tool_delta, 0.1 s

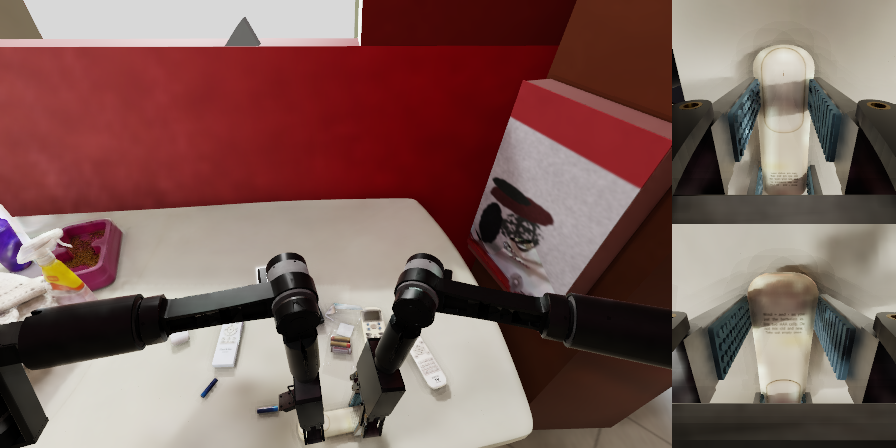R 42 710 252, -18 98 -4, 17 -1 -99, 43. L -46 697 237, 1 100 0, -17 0 99, 34. Base. Camera 730, 0 64 77, 100 0 0

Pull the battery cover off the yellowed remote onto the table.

R500500500500500500457 L500500501500500500502 B500500500
